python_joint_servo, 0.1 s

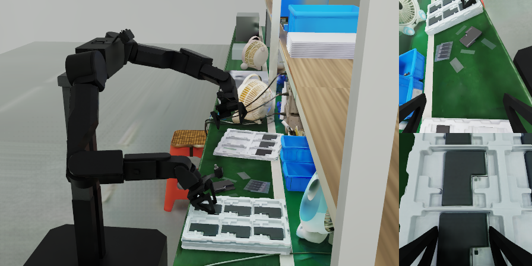R joints -11 41 18 -91 -42 -14 52, 465 -375 39, 60 0 -80, 0 -100 0, 65. L joints 70 -39 -83 75 26 -51 9, 492 109 164, 9 -80 -59, -93 15 -34, 99. Camera 579 -1760 805, -11 93 -34, 99 11 0
right.servo_j([-0.185, 0.718, 0.310, -1.581, -0.741, -0.249, 0.913])
right.gripper.move(0.065)
left.servo_j([1.216, -0.689, -1.452, 1.301, 0.462, -0.890, 0.149])
left.gripper.move(0.099)

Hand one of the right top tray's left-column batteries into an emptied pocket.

right.servo_j([-0.194, 0.747, 0.296, -1.614, -0.747, -0.243, 0.939])
right.gripper.move(0.052)
left.gripper.move(0.100)
